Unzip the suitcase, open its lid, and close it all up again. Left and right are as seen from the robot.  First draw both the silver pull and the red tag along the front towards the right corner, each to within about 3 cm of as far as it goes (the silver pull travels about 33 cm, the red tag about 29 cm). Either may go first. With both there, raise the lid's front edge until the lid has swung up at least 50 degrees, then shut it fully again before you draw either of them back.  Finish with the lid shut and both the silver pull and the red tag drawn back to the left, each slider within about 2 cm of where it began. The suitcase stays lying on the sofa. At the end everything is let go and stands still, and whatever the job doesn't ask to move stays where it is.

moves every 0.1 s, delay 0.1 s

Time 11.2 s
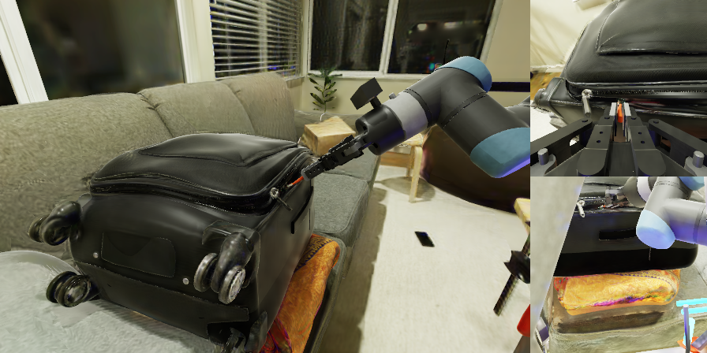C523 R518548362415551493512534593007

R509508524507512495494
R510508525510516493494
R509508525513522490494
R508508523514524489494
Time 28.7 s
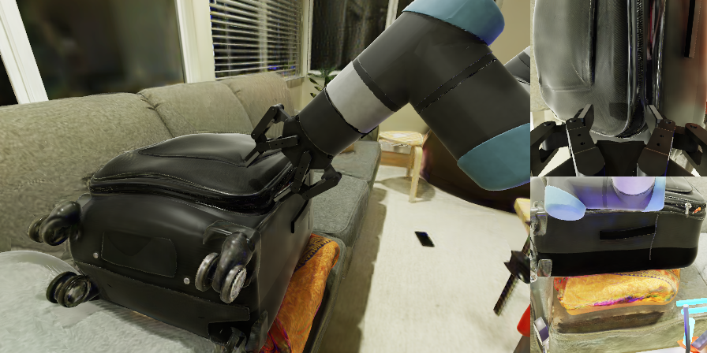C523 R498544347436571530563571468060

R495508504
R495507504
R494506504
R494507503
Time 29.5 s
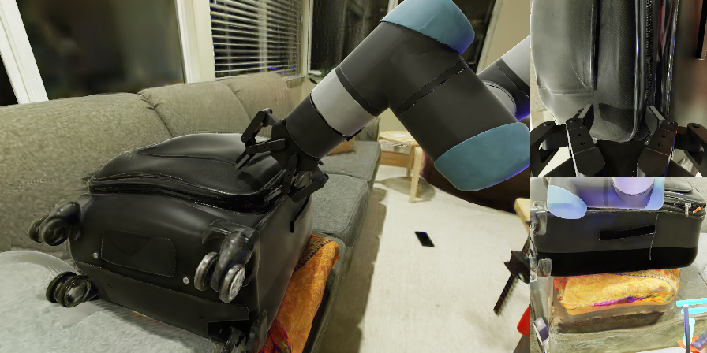C523 R494545349436571530563571468060

R500504501
R500503501
R500501501501500501500
R500497501501500502500
R501494501502501505500
R502493501503501507500
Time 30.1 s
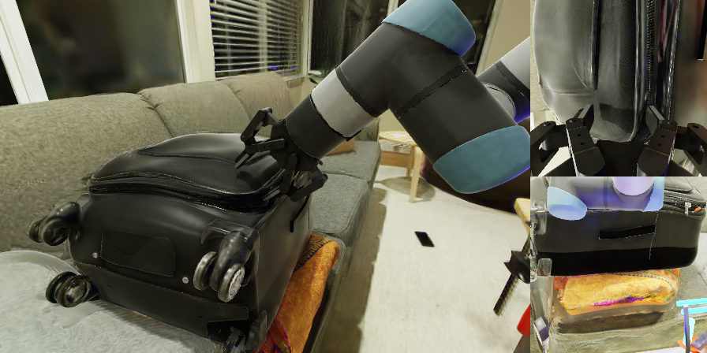C523 R494544349435569531562573469060

R504490500505500511500
R504490500507500513500
R504489500507500515500
R504490500507500515500
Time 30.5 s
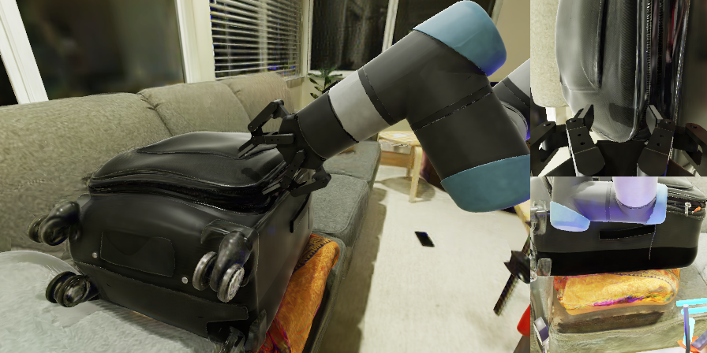C523 R495539349425555537549584476060

R504489501507500515500
R503489502507500514500
R500488503505501512500
R498487504504500510500
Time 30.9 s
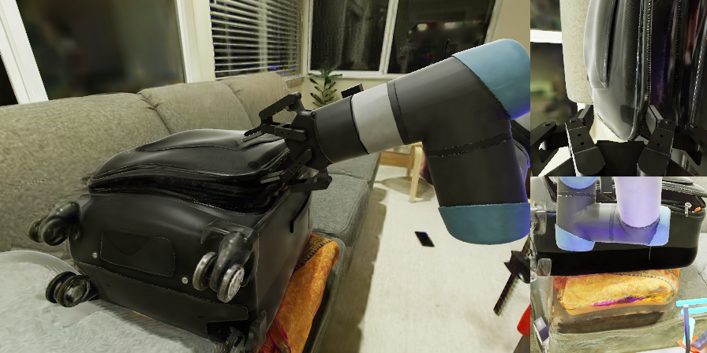C523 R495534349416536541532593484060

R496484505503500508500
R495482506503500507500
R495479506502500504500
R494476507
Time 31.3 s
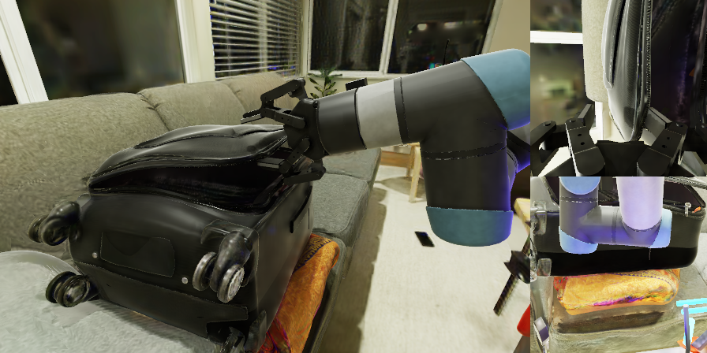C523 R493527350413527542524596487060

R493468508
R492461509
R489455510
R486452512
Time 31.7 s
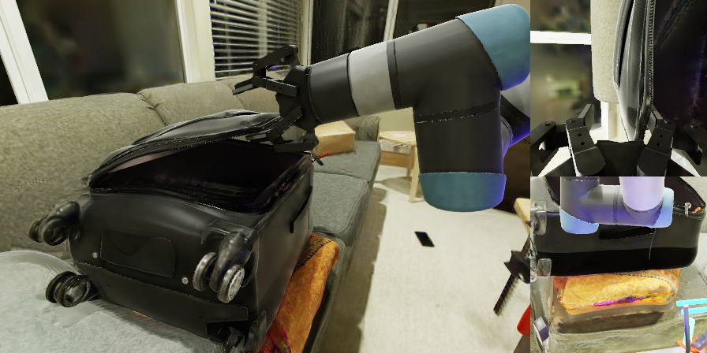C523 R490515353413527542524596487060

R480448515
R476445517
R470445519
R467448520
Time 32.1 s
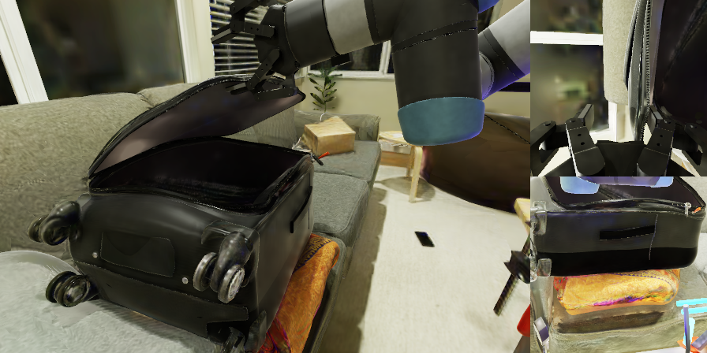C523 R482496359413527542524596487060

R466455519
R467463518
R474476514
R480485511
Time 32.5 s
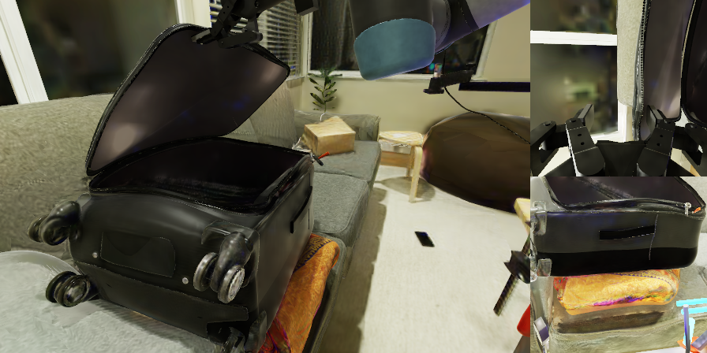C523 R470481366413526542523596488060

R490496505
R496501502
R500504500
R500504501
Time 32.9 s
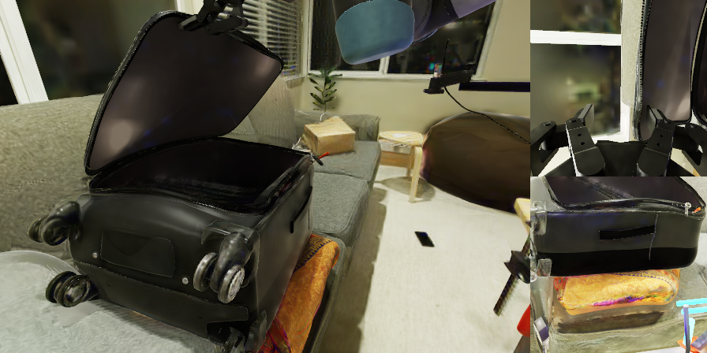C523 R468479367413526542523596488060

R500504501
R500504501
R500503500
R500502500
R500502500
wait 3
R502503499
R505505498
R514512493
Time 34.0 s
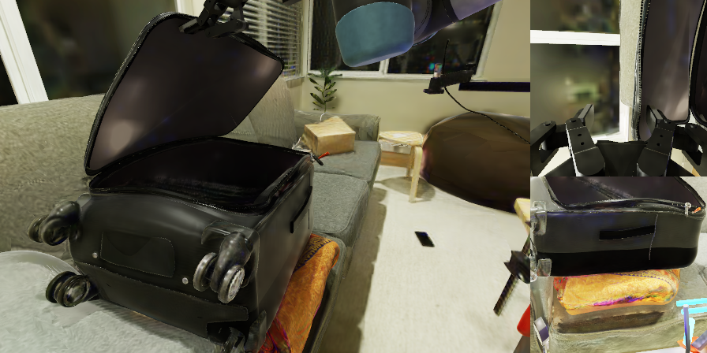C523 R468481367413527542524596487060

R521515489
R529523484
R531526483
R531531483
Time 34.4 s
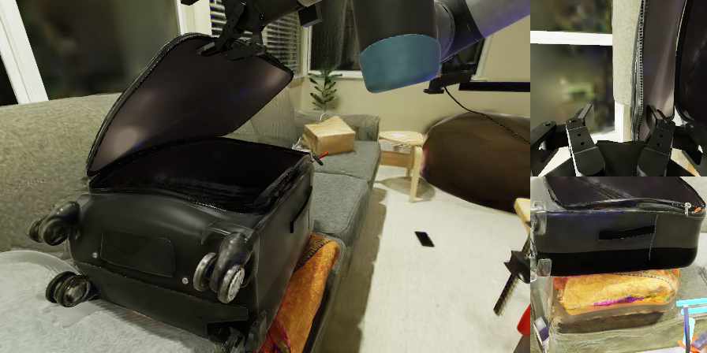C523 R477491362413528542524596487060

R529531484
R525532485
R523533486
R519535488
